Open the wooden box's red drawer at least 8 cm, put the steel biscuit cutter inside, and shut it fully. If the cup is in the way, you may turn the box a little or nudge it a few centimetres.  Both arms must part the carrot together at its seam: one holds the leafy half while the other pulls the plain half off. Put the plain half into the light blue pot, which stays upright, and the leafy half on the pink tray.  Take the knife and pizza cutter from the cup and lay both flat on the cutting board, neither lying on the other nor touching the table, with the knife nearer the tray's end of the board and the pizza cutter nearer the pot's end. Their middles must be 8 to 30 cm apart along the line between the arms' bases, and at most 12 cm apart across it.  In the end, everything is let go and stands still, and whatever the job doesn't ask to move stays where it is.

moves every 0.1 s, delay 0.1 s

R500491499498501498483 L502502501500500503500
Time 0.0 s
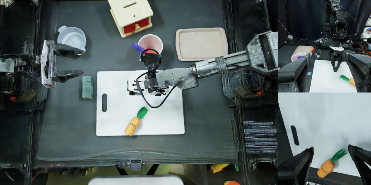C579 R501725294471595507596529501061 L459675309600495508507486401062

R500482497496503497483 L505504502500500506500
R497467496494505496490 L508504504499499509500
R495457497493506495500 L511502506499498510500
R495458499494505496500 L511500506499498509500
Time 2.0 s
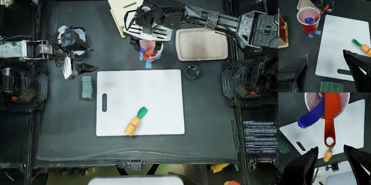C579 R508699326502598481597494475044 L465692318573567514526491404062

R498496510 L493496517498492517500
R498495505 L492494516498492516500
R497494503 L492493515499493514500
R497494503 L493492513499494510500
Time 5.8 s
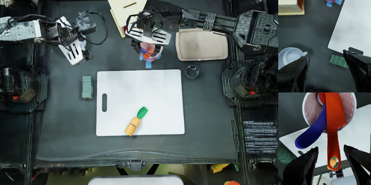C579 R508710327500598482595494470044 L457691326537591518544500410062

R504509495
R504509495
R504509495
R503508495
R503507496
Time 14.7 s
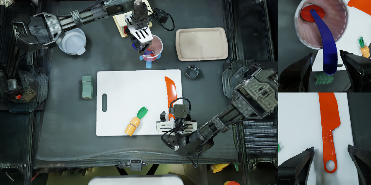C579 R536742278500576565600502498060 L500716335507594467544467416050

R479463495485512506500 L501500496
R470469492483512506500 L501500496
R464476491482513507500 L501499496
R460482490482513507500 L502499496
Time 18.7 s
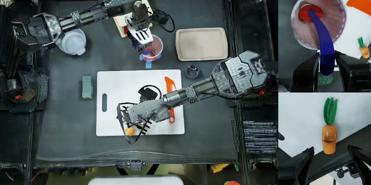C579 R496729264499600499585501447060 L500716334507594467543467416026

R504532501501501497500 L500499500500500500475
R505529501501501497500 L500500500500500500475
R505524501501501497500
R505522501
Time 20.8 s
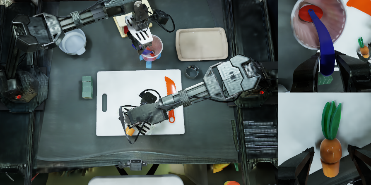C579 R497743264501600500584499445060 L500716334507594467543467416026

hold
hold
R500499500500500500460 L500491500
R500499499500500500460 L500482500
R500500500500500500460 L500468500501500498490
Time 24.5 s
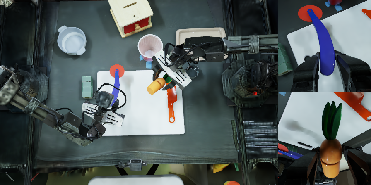C579 R519715298470591473566500425038 L476726287526566571594499467026

L498529488508495499490
L500527492506497499490
L500524494505497500490
L500521496504498500490
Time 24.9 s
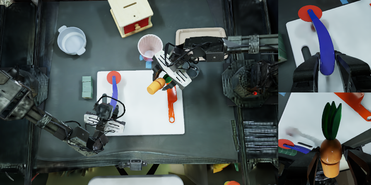C579 R519715298470591472566499425038 L475735283522561576596499473026

L501516496504499500490
L501514498503500500490
L501513499
L501512499
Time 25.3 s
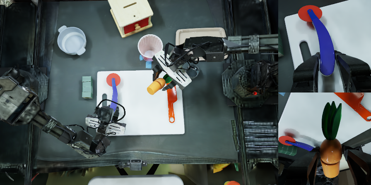C579 R519715298470591472566499425038 L475739282521560577597498475026

L501513499
L500513500503501501490
L501512500503501501490
L501508500
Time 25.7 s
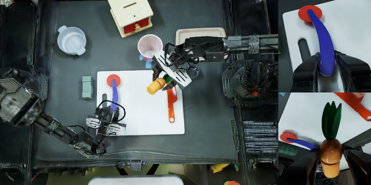C579 R519715298470591472566499425038 L475742282521560578597499475026

L501505500
L502504499
L501505500
L501504499
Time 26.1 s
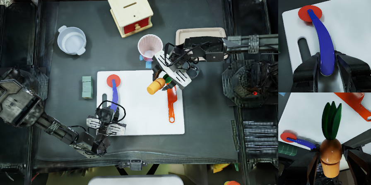C579 R519715298470591472566499425038 L475743282521559578597499475026

L501502500
hold
hold
hold
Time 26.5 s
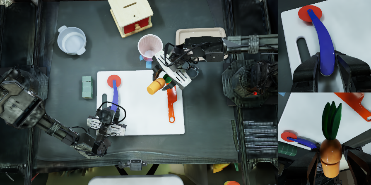C579 R519715298470591472566499425038 L475743282521558578597500474026

hold
hold
L500500500500500500537
L500500500500499500537
L500500500500500500530
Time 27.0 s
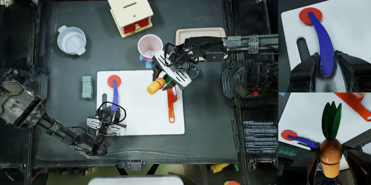C579 R519715298470591472566499425038 L475743282521558579597500474052

L500500500500500500510
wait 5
L500495500500501500500
L500489500499502500500
L503475500498506501500
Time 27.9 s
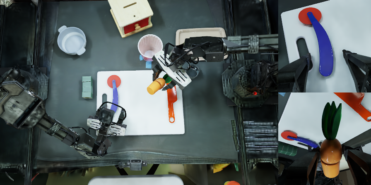C579 R519715298470591472566499425038 L476743282521558578596500474061

L506462501498509501500
L514451504497514502500
L522447505496517502500
L531447509495519502500
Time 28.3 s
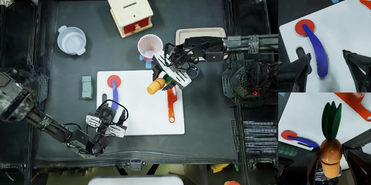C579 R519715298470591472566499425038 L480728281533562572590502457061

L538449511494519502500
L543449510494520502500
L545449509494520501500
L543462511494516500500
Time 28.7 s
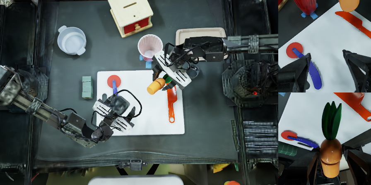C579 R519715298470591472566499425038 L494713285545568558576505435061

L541472514494512499500
L531481513495508499500
L526491513497504498500
L523499513498502498500
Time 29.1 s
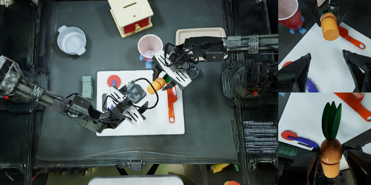C579 R519715298470591472566499425038 L504707290551571549568502427061

L521504512
L519504512499501499500
L515502510
L512501508
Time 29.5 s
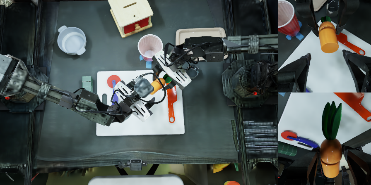C579 R519715298470591472566499425038 L510710293552571548567501426061

L511501507
L510501507
L510501507
L510501507
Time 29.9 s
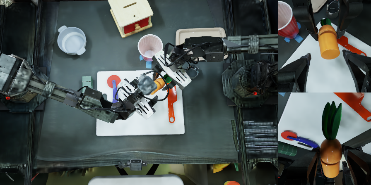C579 R519715298470591472566499425038 L512711295552571548567501426061

L509501507
L507499506
L506498504
L505496503
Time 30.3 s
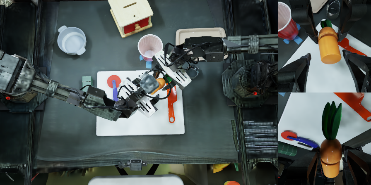C579 R519715298470591472566499425038 L513713296552571548567501426061

L504496503
L504496503
L504496503
L503496503
L502497502
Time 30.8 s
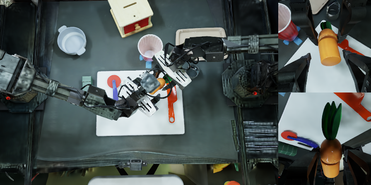C579 R519715298470591472566499425038 L514712297552571547567500426061

hold
hold
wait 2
L501500498500501500460
L501500497500501500460
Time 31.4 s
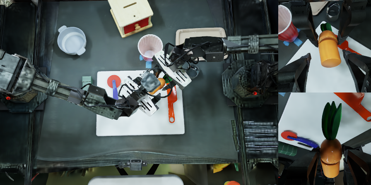C579 R519715298470591472566499425038 L514712297553571547567500425048

L501500498500500500460
L501501498500500500467
L501501498500500500467
L500501499500500500467
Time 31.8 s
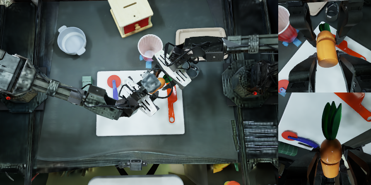C579 R519715299470591472566499425038 L515711296553571547566500425034

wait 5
L497498496
L494497494
L488494490
L482490485
L474489486499502503490
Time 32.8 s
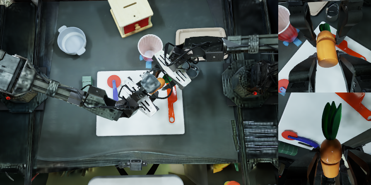C579 R518715298469591472566499425038 L513711295553570548567500426034

L469489491498504504490
R501500501500499499490 L465494507497505508490
R502500502 L462499518497507510490
R501500502 L470502519497505508490
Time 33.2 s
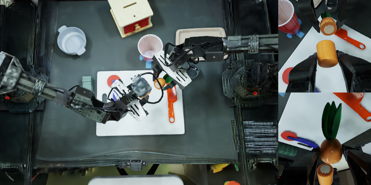C579 R519715298471591472567498426038 L503708293550576542560504420034

R504500505501497500490 L471504523497505509490
R507501508502494500490 L469506525496507511490
R509501510502494500490 L466507527496507512490
R514501513503492500490 L466507529495507512490
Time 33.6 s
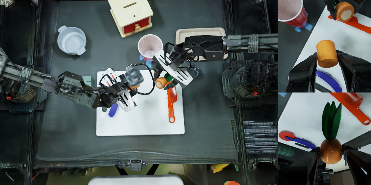C579 R521716300472592472572500430038 L493709301544582535552508415034

R518502515504490499490 L465508528496507512490
R520503516504490499490 L466508527496507512490
R521504517505489499490 L465509526495507512490
R523504517505488499490 L464510526495507512490
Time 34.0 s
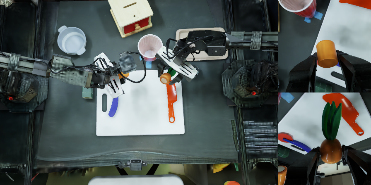C579 R526717305477593473581503441038 L482711311535589527541512409034

R523504517504488499490 L464509526495506512490
R523503517504487499490 L464510525495506513490
R523504518505487498490 L464510525495507513490
R522504517505488498490 L465510524495507512490
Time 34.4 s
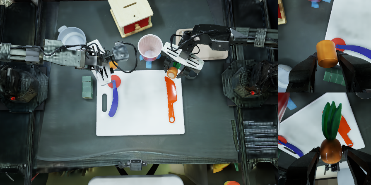C579 R533718311482595474590506457038 L471713320524595520529513405034

R522504517505488498490 L465510525495507512490
R523504517505488499490 L464510525495507513490
R523505517504488499490 L464510523495506513490
R523505517505488498490 L464510523495506513490
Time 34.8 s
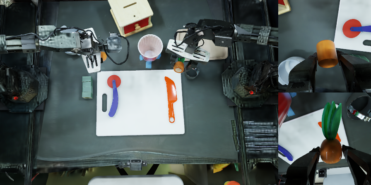C579 R540719317486596477596507473038 L460715330512598515516512402034

R523504517505487498490 L464511523495507513490
R523504517505487498490 L465511523495507513490
R523505517504488499490 L465511523495507513490
R523505517505488499490 L464512522495507513490
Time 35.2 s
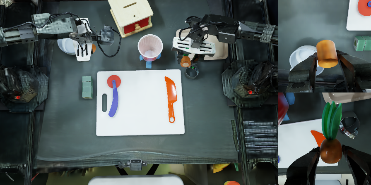C579 R547720323491598481599507491038 L449716339500599510504510401034

R523504516505488499490 L465513521495506514490
R524505517505487498490 L465515522495506514490
R524505519505486498490 L465516522495507514490
R523506517504488498490 L468515519495506512490
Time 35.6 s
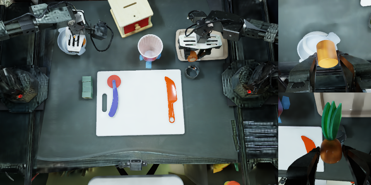C579 R555721329494599486599507509038 L438719348486599507493506400034

R524508518505487498490 L472525515495505511490
R527510519506485498490 L475534512496504510490
R522509515505489499490 L481531507496503507490
R521510515505489499490 L487535501497501505490
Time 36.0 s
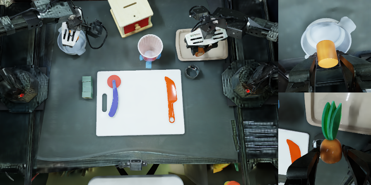C579 R562724335498600491596505527038 L430726354477597506486503401034

R523513517505487498490 L491541498497500503490
R521513516504489498490 L492538496497500503490
R521519516504489499490 L493533495497499502490
R521524515504488499490 L493530494498498502490
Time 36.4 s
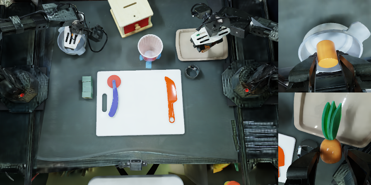C579 R569728341499600497590502542038 L429737355476597506484502401034

R517520511503492499490 L493523494498498502490
R513520507502496499490 L493514494498499502490
R509521504501497499490 L493509494498499502490
R508521504501497499490 L493507493497498502490
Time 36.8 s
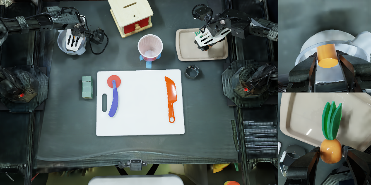C579 R573735345499600500586501550038 L429741355476597506484502401034

R507518503 L493506493497498502490
R506513502 L493505493498498502490
R505512500 L493506493498498501490
R504511499500500499490 L495505495
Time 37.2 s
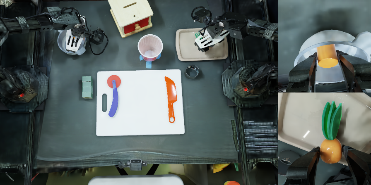C579 R574739346499600501585500552038 L428742354475597505484501401034

R503511499 L497503497
R503511498 L498501498
R503511499
R503510498
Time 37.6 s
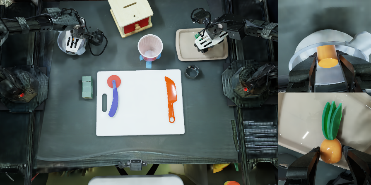C579 R574742346500600502585499552038 L428742354474597504485500401034

R503507498
R503505498
R503504498
R503503498
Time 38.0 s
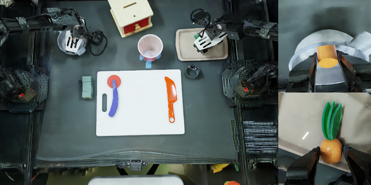C579 R574744346500600502585499552038 L428742354474597504485500401034

R503503498
R503503498
R503502498
R502501499
hold
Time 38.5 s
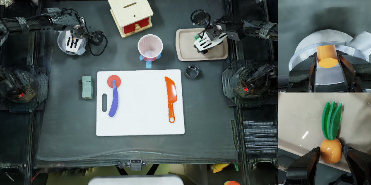C579 R574744346500600501585499552038 L428742354474597504485500401034

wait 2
R500500500500500500514 L499500500499500500514
R500500500500500500513 L499500500499500500511
R500500500500500500510 L499500500500500500508
hold
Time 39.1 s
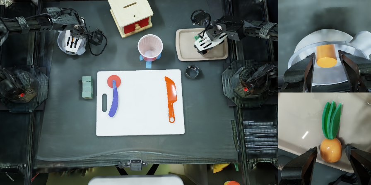C579 R575744346500600501585499552049 L427743353474597503486500401043

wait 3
R500499500 L501498500
R500498500 L502497500
R500488500500498500500 L502487501501503499500
R499479500500496500500 L502477500501504499500
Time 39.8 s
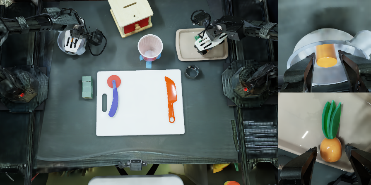C579 R575744345501600501585499553049 L427742353474596503485499401043

R494465496500492501500 L506464501502508497500
R488454494501489502500 L511454502504510495500
R481451483501484501500 L523455502505513493500
R475451474501481501500 L532460501505515493500
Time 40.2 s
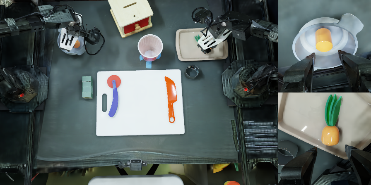C579 R574731342502600500579499562049 L429730353477597508474502403043

R473461470501480501500 L540472501505516493500
R473470469501481502500 L544481501506516493500
R475477473501484502500 L541486501505514493500
R477483475501485502500 L542490501504514494500
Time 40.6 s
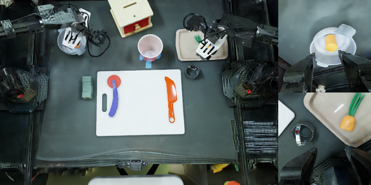C579 R567721331501600500562499578049 L441723353486598517456510411043

R477486476501486502500 L545491501504514494500
R479488478500487502500 L542492501504513494500
R482490482500490501500 L543491500505514493500
R484493485500492501500 L545491500505515493500
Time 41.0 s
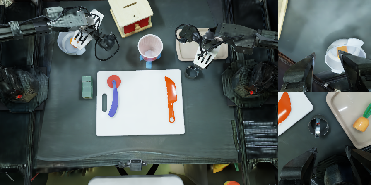C579 R562718324501600500550499587049 L454721354495597523443516420043

R486493488501493502500 L543491500504513494500
R489494493501496502500 L543491500504513494500
R492495497 L545491501505514493500
R493495499 L543491501504513493500
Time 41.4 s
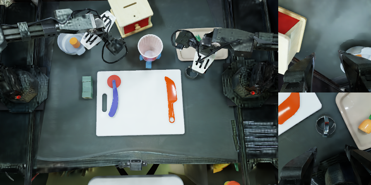C579 R561718321501600500546499589049 L468719354505596528431523432043

R493495499 L544494504504514493500
R494496499 L545496507504515493500
R495497499 L542496508504513493500
R497498500 L538497508504511494500
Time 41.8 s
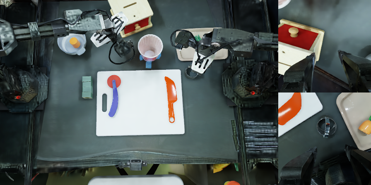C579 R559717321500600501546499589049 L481719357515594530421530446043

L533498509503509495500
L528498509503508495500
L524497509502506495500
L520496507502505495500
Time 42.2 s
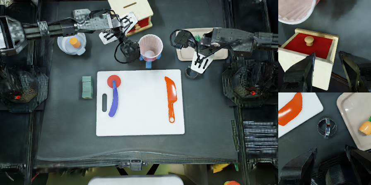C579 R559717321500600501545499589049 L489721359521593531416534457043

L514495506501502496500
L512494506501501496500
L512495507501501496500
L513494508501502496500
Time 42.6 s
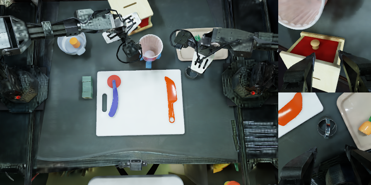C579 R559717321500600501545499589049 L492722360524592532415536460043

L513495508501502496500
L513494508501502496500
L512493507501501496500
L509493505500500497500
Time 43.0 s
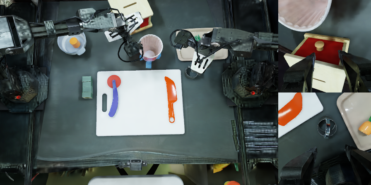C579 R559717321500600501545499589049 L495722361526591532414537464043

L507493504
L506493504
L505493504
L505493504
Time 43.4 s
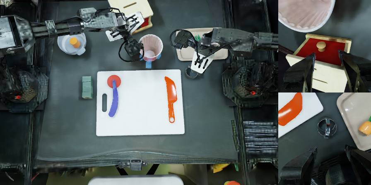C579 R559717321500600501545499589049 L496722362527591531415537464043

L503495503
L502496502
L502498501
hold
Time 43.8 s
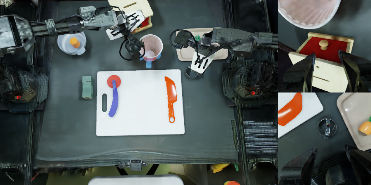C579 R559717321500600501545499589049 L496721362528591531415539463043

hold
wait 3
R500505500500502500500 L502507504
R498510499499504500500 L506513508
R500520499499506499500 L508522512
